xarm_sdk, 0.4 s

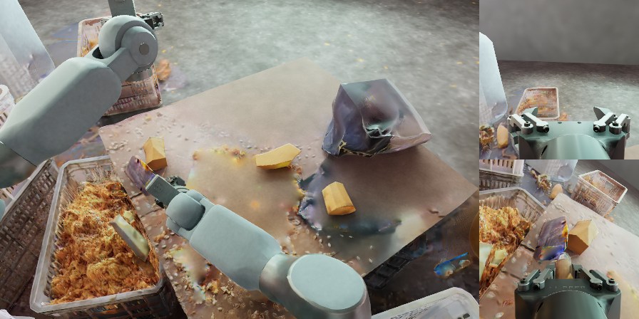R 692 200 91, 59 54 -60, 80 -45 39, 27. L 907 280 483, 86 41 -29, 43 -90 0, 94. Camera 187 -134 866, 63 13 -76, 20 -98 0
right.set_servo_cartesian([691.6, 199.8, 90.8, 147.1, -44.4, 84.9])
right.set_gripper_position(226)
left.set_servo_cartesian([906.5, 280.1, 482.8, -179.3, -73.2, 24.7])
left.set_gripper_position(781)

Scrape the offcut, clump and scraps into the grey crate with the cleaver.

right.set_servo_cartesian([686.6, 233.1, 78.4, 147.1, -44.4, 86.9])
right.set_gripper_position(0)
left.set_servo_cartesian([906.5, 280.0, 482.5, -179.2, -73.2, 24.7])
left.set_gripper_position(787)
